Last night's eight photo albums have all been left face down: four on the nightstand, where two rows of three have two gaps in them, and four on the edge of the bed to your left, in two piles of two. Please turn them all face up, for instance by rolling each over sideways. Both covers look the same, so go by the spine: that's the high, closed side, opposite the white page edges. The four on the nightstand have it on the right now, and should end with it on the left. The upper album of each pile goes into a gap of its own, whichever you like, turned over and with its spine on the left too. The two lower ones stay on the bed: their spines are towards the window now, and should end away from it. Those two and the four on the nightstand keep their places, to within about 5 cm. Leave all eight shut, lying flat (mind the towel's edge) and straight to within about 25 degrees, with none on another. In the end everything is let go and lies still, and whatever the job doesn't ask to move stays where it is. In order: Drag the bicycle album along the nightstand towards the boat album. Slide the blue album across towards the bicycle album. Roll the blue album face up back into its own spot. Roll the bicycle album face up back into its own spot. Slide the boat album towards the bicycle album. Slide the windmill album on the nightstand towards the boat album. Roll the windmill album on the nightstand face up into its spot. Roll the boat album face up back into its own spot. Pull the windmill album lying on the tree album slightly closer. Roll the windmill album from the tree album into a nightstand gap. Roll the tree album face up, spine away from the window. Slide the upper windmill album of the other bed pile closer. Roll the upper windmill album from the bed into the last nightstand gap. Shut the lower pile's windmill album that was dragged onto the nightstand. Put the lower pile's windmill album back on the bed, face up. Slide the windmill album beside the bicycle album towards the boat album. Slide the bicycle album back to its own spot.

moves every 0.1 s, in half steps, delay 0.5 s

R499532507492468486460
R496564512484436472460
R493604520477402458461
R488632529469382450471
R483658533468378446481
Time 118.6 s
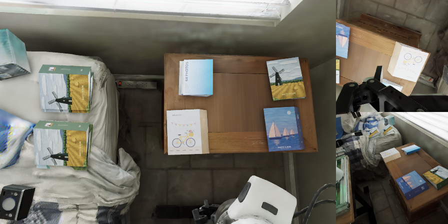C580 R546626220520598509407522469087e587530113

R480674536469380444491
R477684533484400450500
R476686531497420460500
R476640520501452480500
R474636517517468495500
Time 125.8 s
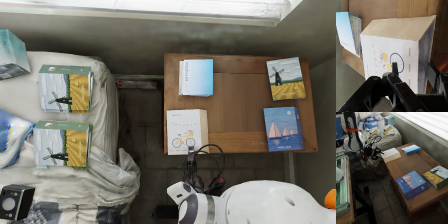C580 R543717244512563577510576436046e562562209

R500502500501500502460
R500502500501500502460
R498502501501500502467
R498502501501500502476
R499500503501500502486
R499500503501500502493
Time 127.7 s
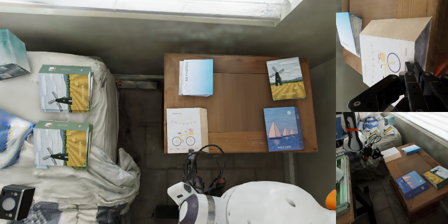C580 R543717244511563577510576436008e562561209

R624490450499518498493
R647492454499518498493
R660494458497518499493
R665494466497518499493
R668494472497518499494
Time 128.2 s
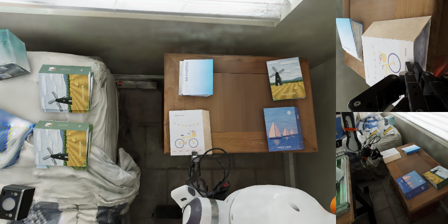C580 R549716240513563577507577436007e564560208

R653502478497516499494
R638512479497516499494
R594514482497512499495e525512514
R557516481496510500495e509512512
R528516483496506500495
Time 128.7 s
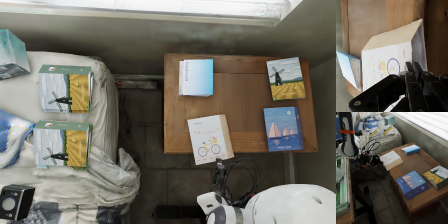C580 R575715235521562576502577436006e570559209

R514516481496504500496
R512516482494502500496
R512518482493502499496
R512518482493502499496
R510518483493504499496
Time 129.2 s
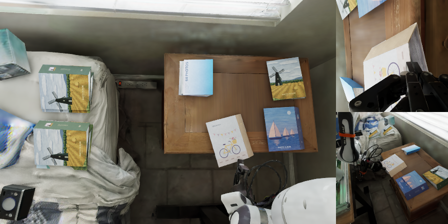C580 R590714235525561575498578437004e576558211

R510516483494504500496
R510516483494504500496
R510510477494504500496
R509504468494504500496
R509510464494504500496
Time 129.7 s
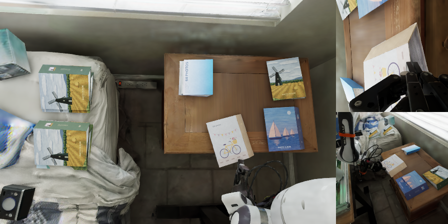C580 R591714235525561575498578437004e576558210

R506516461496502500496e476516505
R504516466e476516505
R502516473
R502514478
R500514478
R501514480495502498496
R501514480495502498496
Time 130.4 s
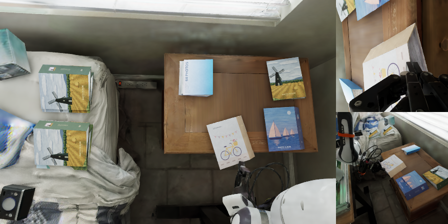C580 R592715232525562575498578437004e575558210

R501514480495502498496
R501514480495502498496
R499512477495502498540
R499510475495502498540
R499504475495502498540
R496492484497502499531
R492462497499502498522e483458464
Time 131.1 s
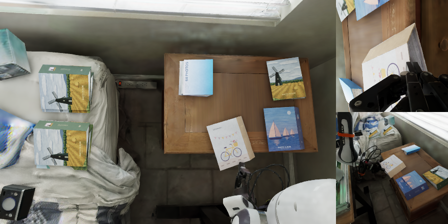C580 R592715232524561575498578437004e573559211

R492438501502502499513e487430441
R475416540503494486500
R459398575505486474500
R433406619506480476500
R416422645507478484500
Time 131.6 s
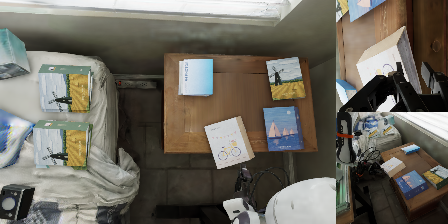C580 R593716228525564573498576435043e572558210

R406448663503476497500
R403472668501476502500
R401494669498474505500
R402508670496472506500
R406522669493476505500
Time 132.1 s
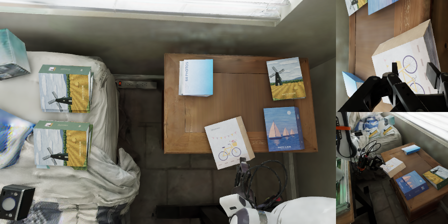C580 R585706239524560577508577437047e570551203

R408538668493480505500
R412550658491486506500
R413560649490490506500
R423564625490494506500
R431564607491494506500
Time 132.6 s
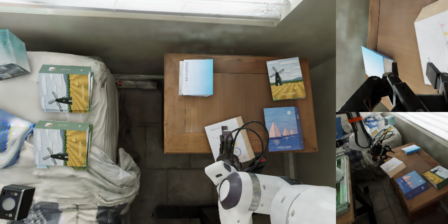C580 R567702268509560580512579440047e570550202

R452548573494496502500
R468532545496496500500
R478518526e518524519
R483504516
R484496515
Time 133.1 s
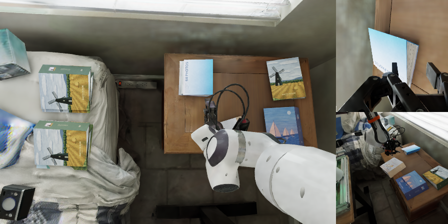C580 R554709292502563578510577438047e569560210

R486494514
R487494512
R492498507
hold
hold
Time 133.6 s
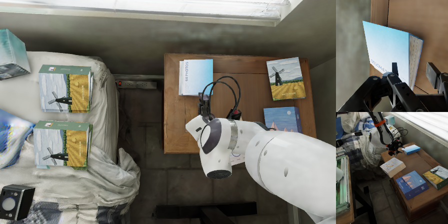C580 R552714296501564577510577437047e569566214

R501504497
hold
hold
hold
hold
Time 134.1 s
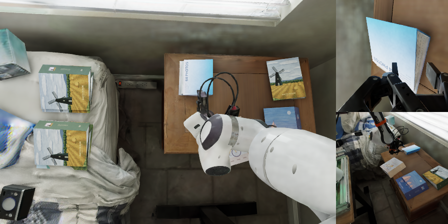C580 R550713298501564577511576436047e571566214

hold
R501508513
R501518525500502500500
R502526532
R503530533
R503526523
R501518514
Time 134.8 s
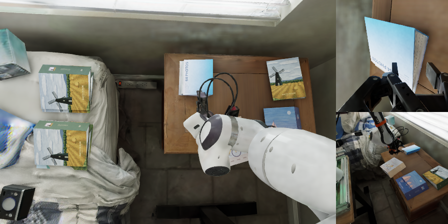C580 R550713298501564577511576436047e571567215

R500510506
R499504503
hold
hold
hold
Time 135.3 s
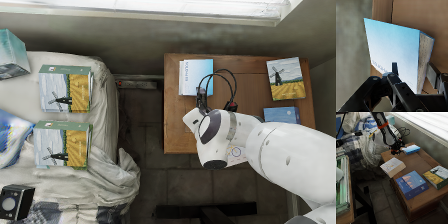C580 R550717303502564577510576436047e571571217

hold
hold
R502500499500500500460
R500500500500500500460
R500500500500500500460
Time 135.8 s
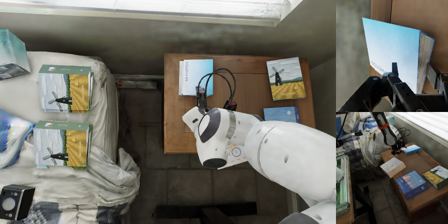C580 R550717303501564577510576436047e571572217

R498500501500500500466
R498500501500500500476
R498498501500500500486
R498500501501500502491
R499500498501500502492
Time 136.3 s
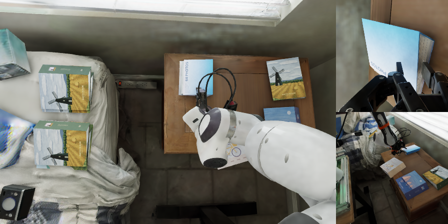C580 R551717303502565576511576436024e571572217

R501502497501502502492
R501502497
R501502497
R501502497
R501502497
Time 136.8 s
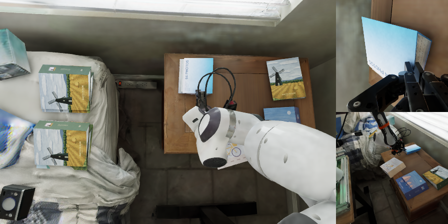C580 R550717303502564576511576436009e571572217

R501500497
R501502497
R501482497
R501462497
R492458486
R483454472
R469458450
R460464428
R456468399
R456470378
R462472350e484434455
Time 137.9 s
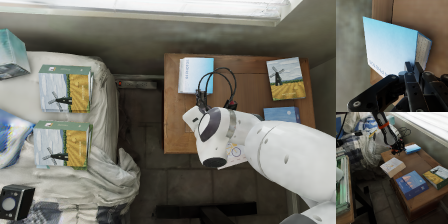C580 R550716303502564576509576436008e570570216

R469470329e484432450
R478468309
R488464298
R496462295
R499458298506498498493
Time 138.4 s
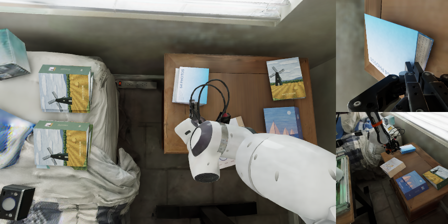C580 R542715287502565576509575435007e566565212

R504458320506498498493
R506458343506496500493
R506480401506496500494
R507504452506498500494
R504504490506498500494
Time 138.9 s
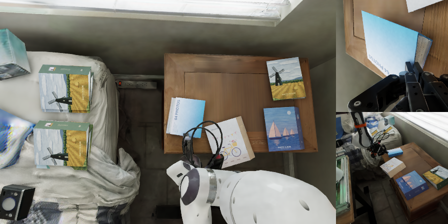C580 R537717251502566575509574434007e560559206

R503504503506500500494
R501502504
R500500504
R497500503
R497498503
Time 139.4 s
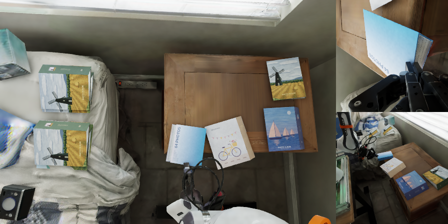C580 R538716231502566575510575434006e554558201

R497498503
R495498504
R494498502
R494498502
R496496501
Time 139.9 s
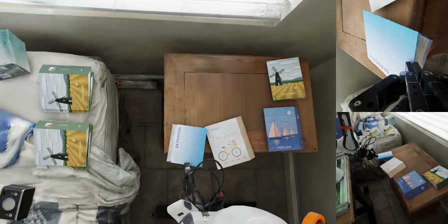C580 R538717231502565576510575435006e553559202

R496496501
R496496501
hold
hold
hold
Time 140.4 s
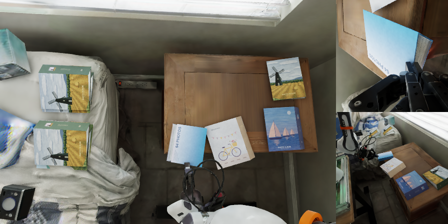C580 R538717232502564577510576436006e553559202

hold
hold
R501496493500498500540
R501494487500498500540
R502498482500504500540
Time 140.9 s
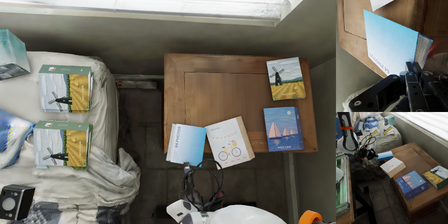C580 R538717232502564577510576436006e553559202

R505502481500510500540
R509512490500516500540
R512522497500518500540
R513530523501520497540
R515536543501520497534
R516534561499516498525
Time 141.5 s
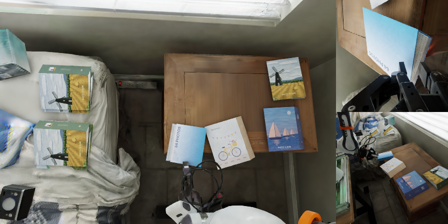C580 R537717231502564576509576436035e553560203

R519534570499510498515
R523534564497506497506
R519536553494502496500
R513532532494498496500
R506528515494496496500
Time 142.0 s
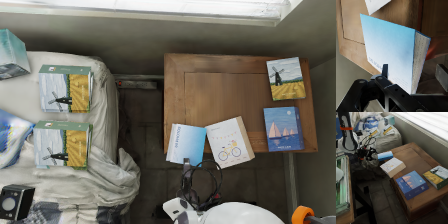C580 R537719234509564577502577436081e553562204

R501522504494496496500
R500518500494496496500
R500516500494496496500
R502516499494496496500
R502514499495496498500
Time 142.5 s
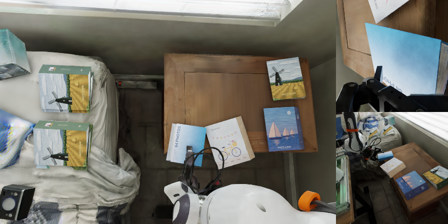C580 R540721244512562577499578437087e555565208

R502510499
R500506500
hold
R496498500
R496498500
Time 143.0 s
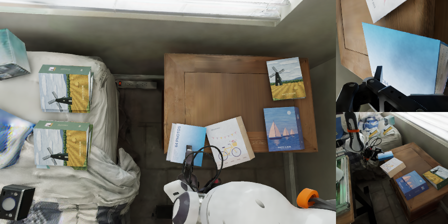C580 R540723244513564576501577436087e555566208

hold
hold
hold
hold
hold
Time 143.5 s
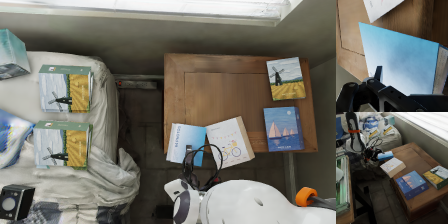C580 R540724244512564576502576435087e555567208

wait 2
R500492494500500500460
R500486489500500500460
R500470485500500500460
R501456480500500500460
R504426488502500499460
R509404494499502498460
R517384517499502498460
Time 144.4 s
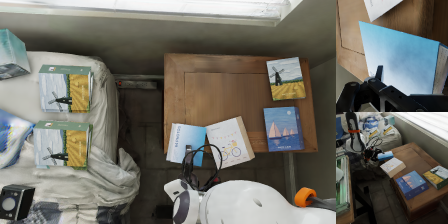C580 R540724244512564576502576435075e555566208

R523370536499502496460
R523370573506506487460
R522374599513512478460
R519392613508496449467
R510426584502492452470
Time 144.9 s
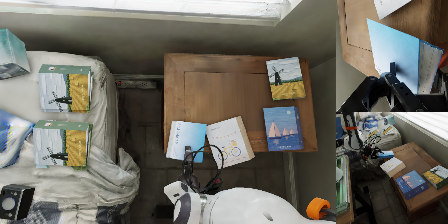C580 R539715244510564576502577436046e557559204

R506436590495478433470
R504456563494482447470
R503456568488470432490
R501466547489476444490
R504464559483466429490
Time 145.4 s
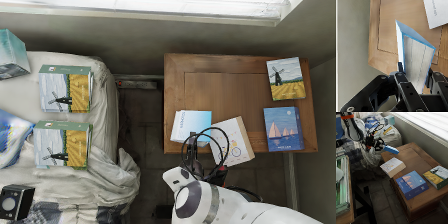C580 R541695261520558579515578439030e562547196

R504472543486474443490
R504472559479460426490
R504474565472452414490
R504480554477460427490
R506486562473452420490
